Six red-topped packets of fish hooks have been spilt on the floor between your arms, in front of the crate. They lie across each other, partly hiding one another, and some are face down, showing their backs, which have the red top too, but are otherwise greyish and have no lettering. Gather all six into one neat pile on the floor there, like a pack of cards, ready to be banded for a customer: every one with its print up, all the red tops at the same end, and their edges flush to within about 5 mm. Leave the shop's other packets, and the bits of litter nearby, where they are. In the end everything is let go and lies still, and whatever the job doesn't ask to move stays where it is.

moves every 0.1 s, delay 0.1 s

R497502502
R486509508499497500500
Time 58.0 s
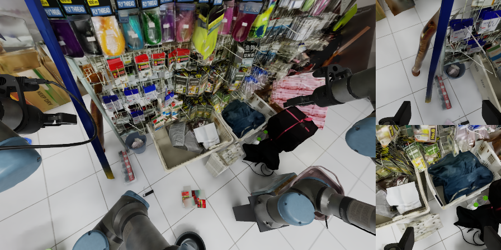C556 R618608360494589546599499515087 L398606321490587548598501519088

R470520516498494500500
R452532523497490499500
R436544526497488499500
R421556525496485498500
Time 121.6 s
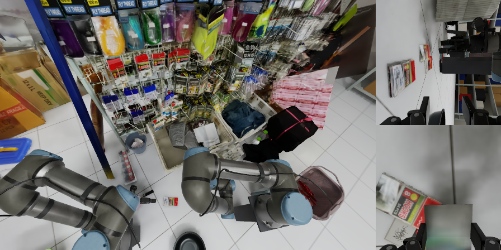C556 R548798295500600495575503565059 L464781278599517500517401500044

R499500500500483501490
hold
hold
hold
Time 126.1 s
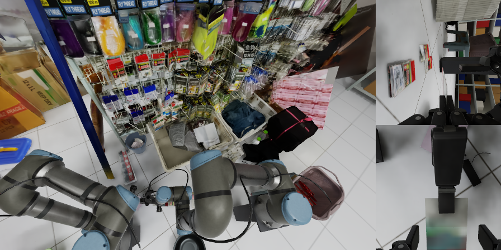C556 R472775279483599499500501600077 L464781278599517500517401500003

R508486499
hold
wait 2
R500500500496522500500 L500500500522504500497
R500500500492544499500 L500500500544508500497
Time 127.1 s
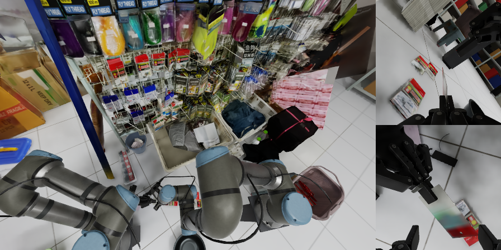C556 R474771279483598499573513567077 L464781278598517499511433426003

R502501500489561499500 L500500500562511500497
R501501500489561499500 L500500500561511500497
R501500500489561499500 L501500500561511500497
R500500501489562500500 L500500500561511499497
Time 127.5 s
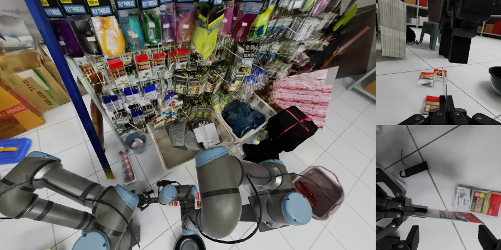C556 R474772279483598499598517495077 L464781278598518499498504400003

R501501500489562499500 L500500500561511499497
R501501500490562499500 L500500500562511499497
R501501500490561499500 L500501500562510500497
R501500500490561499500 L500501501562510500497
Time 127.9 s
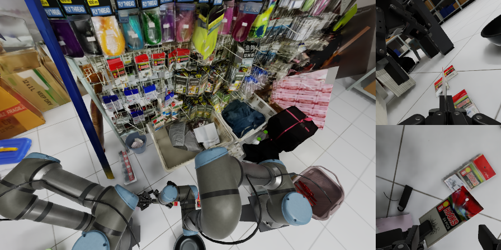C556 R474772279483599500566511426077 L464781278598517499487573433003

R500500500489561500500 L500500500561511500497
R501500500489562500500 L500500500561511500497
R500500500493539500500 L500500500539507500497
R501500500497517500500 L498501501517503500497
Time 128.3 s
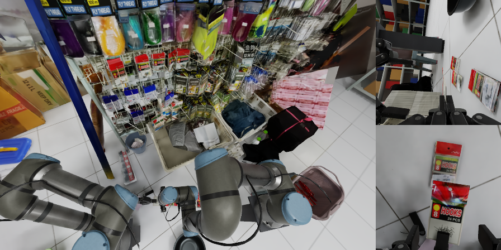C556 R474772279483598500499499400077 L464781279598517500483598500003

hold
hold
hold
hold
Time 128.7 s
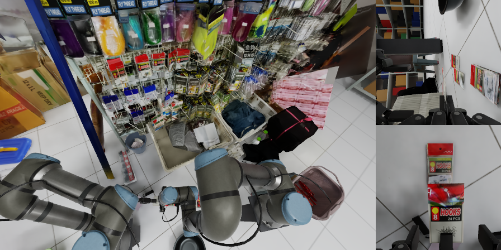C556 R474772279483598500500499400077 L464781279599517500483599500003

R497513500
R494537500501500499500
R493549500
R497534500
R500511500
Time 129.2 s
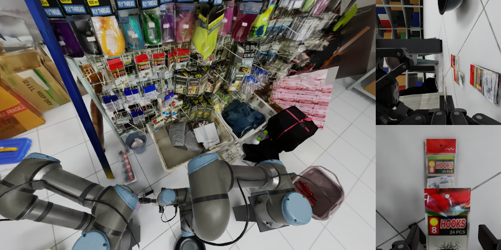C556 R472784279484599500500500400077 L464781279598517500483598500003

hold
hold
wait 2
R500500500500500499490
R500500500500499499490
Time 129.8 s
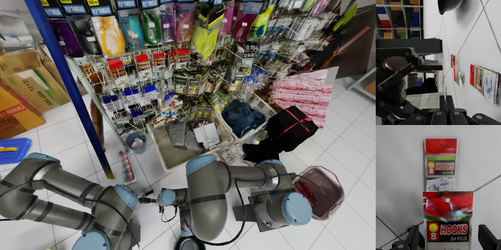C556 R472784279484599500500500400076 L464781279598517500483598500003

R500500500500499499481
R499500500500500500490
R500500501500500500476
R500500500500500500483
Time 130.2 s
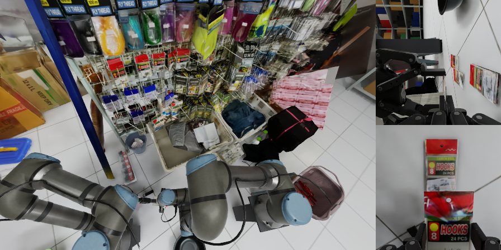C556 R472784279484599500500500400059 L464781279598517500483598500003

R500500500500500500483 L501500499500500500540
R500500500500500500483 L501500499500500500540
L501500499500500500540
L501500500500500500528
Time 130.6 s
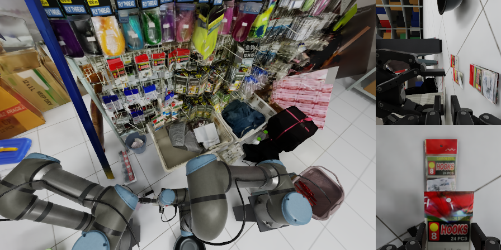C556 R472784279484599500500500400059 L464781279598518500482598500028

L501500500500500500516
hold
hold
hold
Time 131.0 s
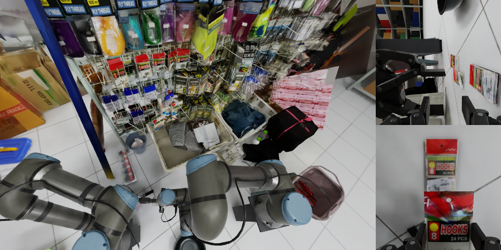C556 R472784279484599500501500400059 L464781279598518500482598500044

hold
R505503500
R511505500500500499490
R516508501
R517509501500500497490
R517510501
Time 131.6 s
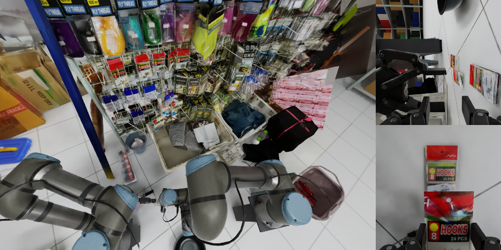C556 R476786279485599500501500400059 L464781279598518500482598500044

R516509500
R517509501500501498490
R514511501500501497490
R512514502500501495490
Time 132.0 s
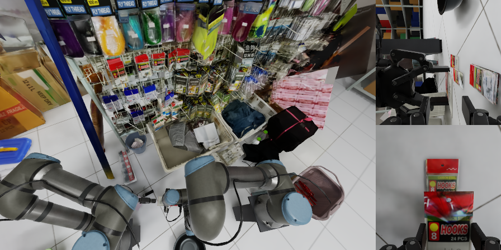C556 R481789279488599500500500400059 L464781279598518500482598500044

R511517502500500495490
R510516502500500495490
R511516502500500495490
R510516502500500494490
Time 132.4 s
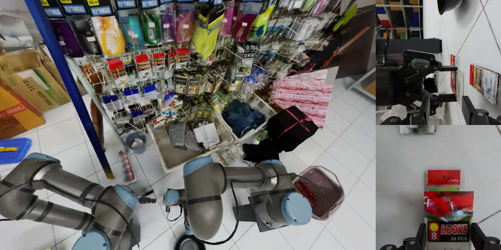C556 R485794280494600500500500400059 L464781279598518500482598500044

R510516502500500494490
R508513502501500496490
R507513502501500497490
R506515502
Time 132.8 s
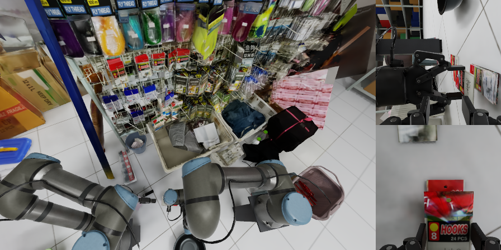C556 R487799281499600501500501400059 L464781279598518500482598500044

R505518501500500497490
R505514501
R503513500
R503514500
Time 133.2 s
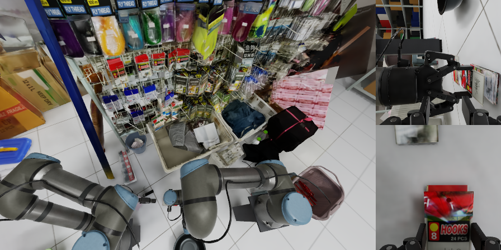C556 R488804281501600501500501400059 L464781279598518500482598500044

R501513500
R501508500
R501503500
R502502500
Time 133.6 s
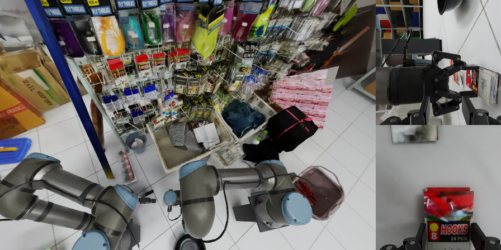C556 R488807281501600501500501400059 L464781279598518500482598500044

R502502500500500500514
R502502500500500500506
R501501500500500500515
R501500500500500500508
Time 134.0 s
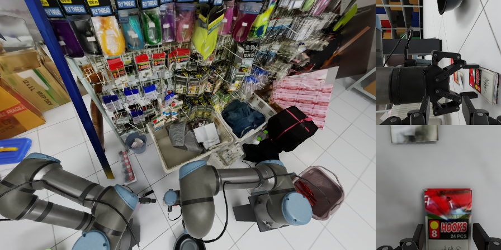C556 R489807281501600501500501400067 L464781279598518500482598500044

R500499500500500500509
R500497500500500500505
R499489500
R499482500
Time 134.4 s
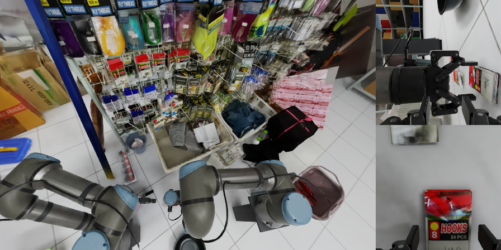C556 R489806281501600501500501400076 L464781279598518500482598500044

R499465500
R499453500
R499463500
R498484500
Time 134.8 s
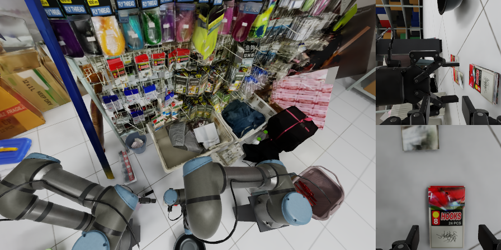C556 R489793281501600501500501400076 L464781279598518500482598500044

hold
hold
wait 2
R509503503
R533509510
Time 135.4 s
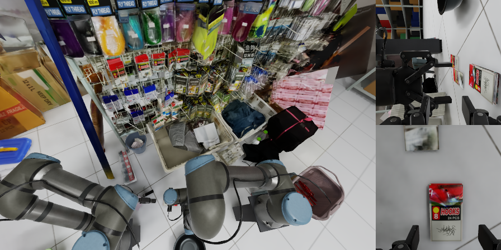C556 R489793281501600501500501400076 L464781279598518500482598500044

R564514518499499500500
R587513523
R592506523499498501500
R581499519
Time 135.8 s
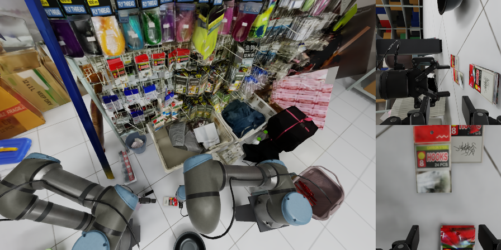C556 R516797288501600500501500400076 L464781279598518500482598500044

R556495512
R526497505
R506498501
R499500500
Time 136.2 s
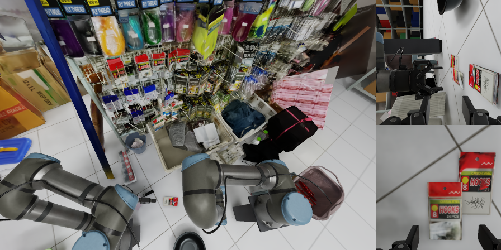C556 R530796291500600500502500400076 L464781279598518500482598500044

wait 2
R495514500499500500500
R487541501497500500500
R485553501496500499500
R492536501
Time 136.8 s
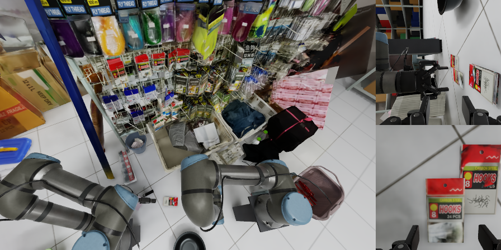C556 R526807291500600497502497400076 L464781279598518500482598500044

R499512500
hold
hold
hold
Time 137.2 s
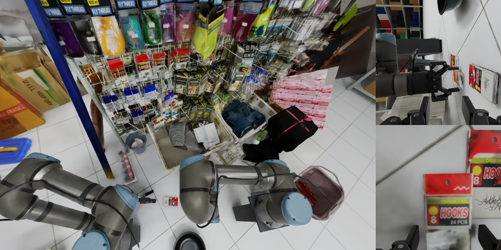C556 R526810291501600496502496400076 L464781279598518500482598500044

hold
R500500500500500500492
R500500500500500500492
R500500500500500500486
R500500500500500500494
R500500500500500500488
